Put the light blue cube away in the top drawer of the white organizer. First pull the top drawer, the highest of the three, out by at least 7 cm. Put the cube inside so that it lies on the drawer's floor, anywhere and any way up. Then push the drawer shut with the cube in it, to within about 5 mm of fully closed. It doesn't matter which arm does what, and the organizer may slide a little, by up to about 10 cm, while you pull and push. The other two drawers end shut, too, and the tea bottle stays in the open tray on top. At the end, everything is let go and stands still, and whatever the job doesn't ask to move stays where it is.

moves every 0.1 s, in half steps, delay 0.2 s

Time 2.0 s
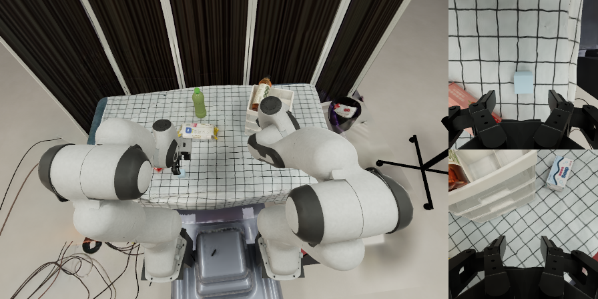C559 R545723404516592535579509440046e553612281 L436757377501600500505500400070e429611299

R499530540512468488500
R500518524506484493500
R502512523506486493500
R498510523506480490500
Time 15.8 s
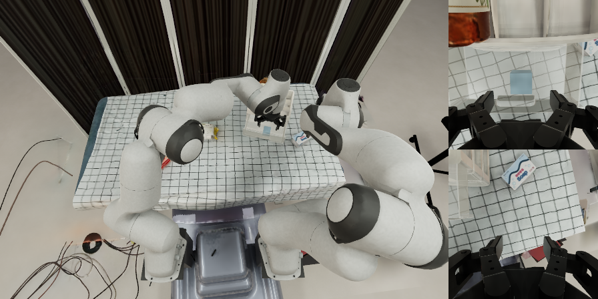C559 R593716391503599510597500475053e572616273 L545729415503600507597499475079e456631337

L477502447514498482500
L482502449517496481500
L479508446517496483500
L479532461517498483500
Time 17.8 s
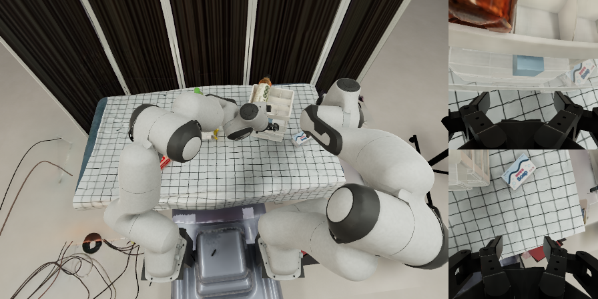C559 R593716391503599510597500475053e572616273 L545744424534586539593474475085e454631339

L506496522
L505496520
L502496514
L501494513
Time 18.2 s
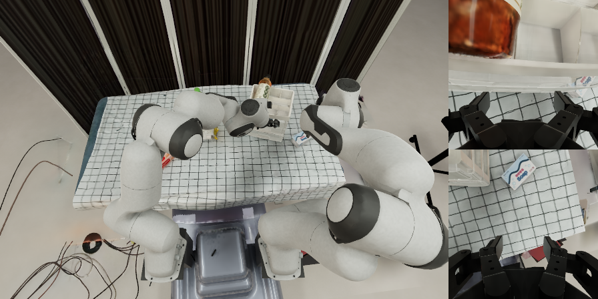C559 R593716391503599510597500475053e572616273 L547744429534586539593474475085e455634342

L502494514
L504494518
L502496514
L502496508
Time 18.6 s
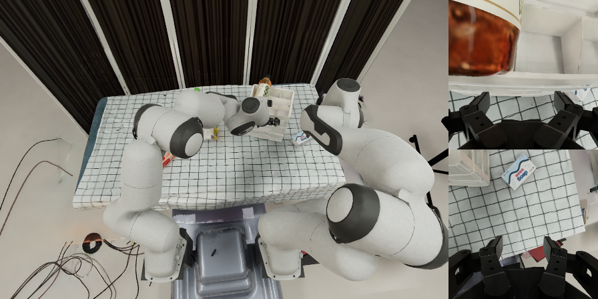C559 R593716391503599510597500475053e572616273 L547744431534586539593474475085e455635343

L500496504
L500496504
L500496504
L500496504
L500496504
L500496504
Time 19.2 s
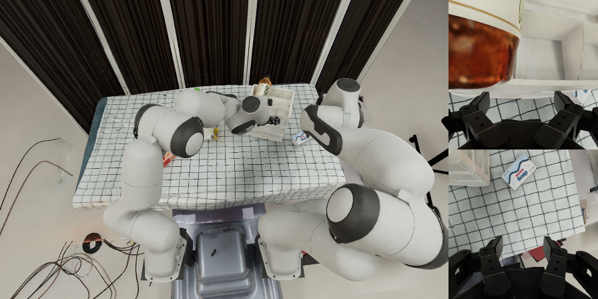C559 R593716391503599510597500475053e572616273 L548744432534586538594474475085e455636344

L499496503
hold
hold
hold
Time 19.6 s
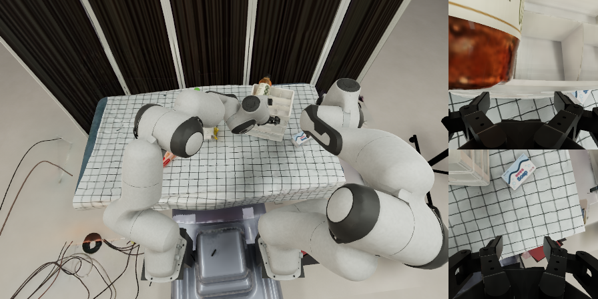C559 R593716391503599510597500475053e572616273 L548744433534586538593474475085e455635344

hold
L493490470
L485486445
L485490445
L488478455
L488464461
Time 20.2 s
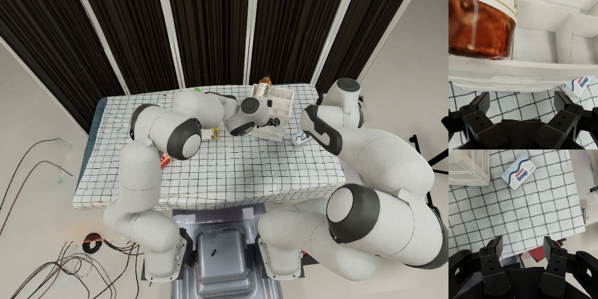C559 R593716391503599510597500475053e572616273 L546741427534586538593474475085e454632340

L487452458
L487450464
L494478487
L497500495
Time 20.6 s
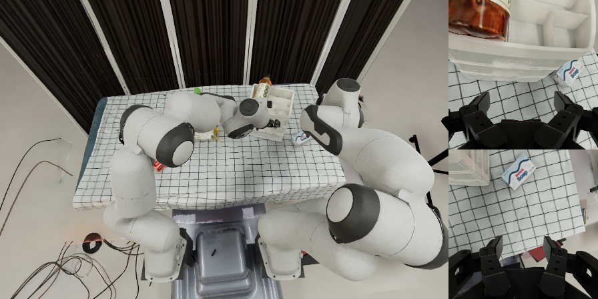C559 R593716391503599510597500475053e572616273 L544732420534586539593474475085e451625332

L500512496
L500506496
L500504496
L500504496
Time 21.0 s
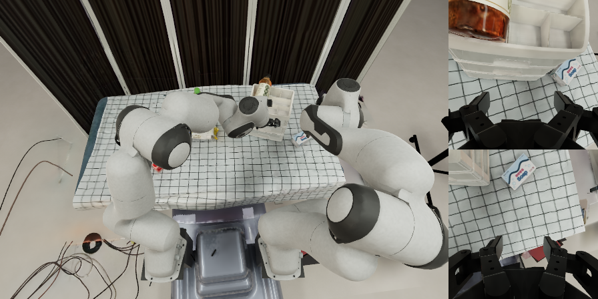C559 R593716391503599510597500475053e572616273 L544731419534586539593474475085e449624330

L501504497
L499502498
hold
hold
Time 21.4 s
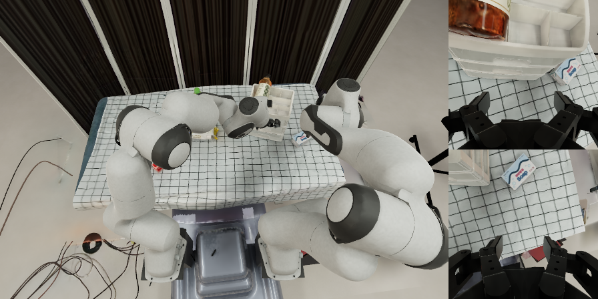C559 R593716391503599510597500475053e572616273 L544731418534586538593474475085e449624330

hold
hold
hold
hold
hold
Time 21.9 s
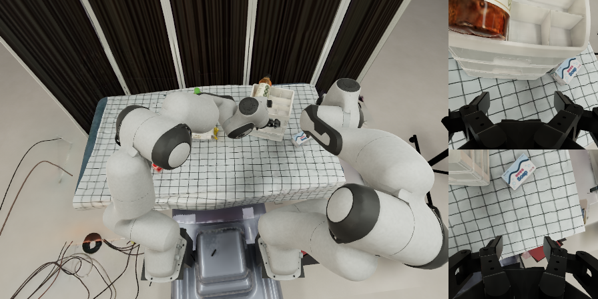C559 R593716391503599510597500475053e572616273 L544731418534586538593474475085e449624330

hold
hold
hold
hold
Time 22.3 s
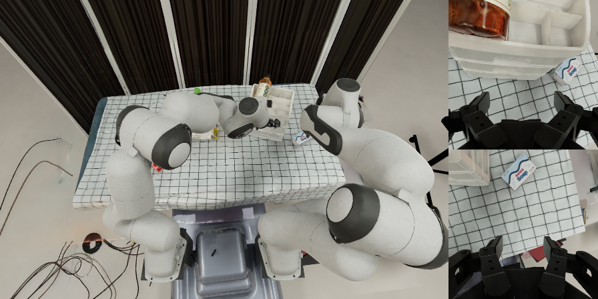C559 R593716391503599510597500475053e572616273 L544731418534586538593474475085e449624330

hold
hold
hold
hold
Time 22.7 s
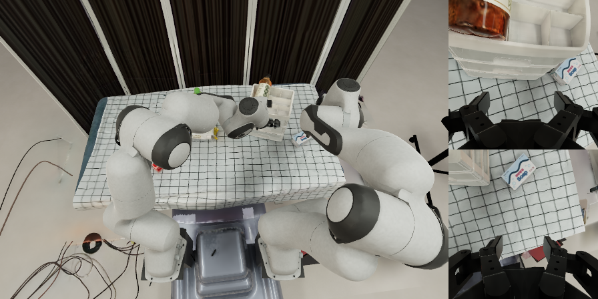C559 R593716391503599510597500475053e572616273 L544731418534586538593474475085e449624330

done
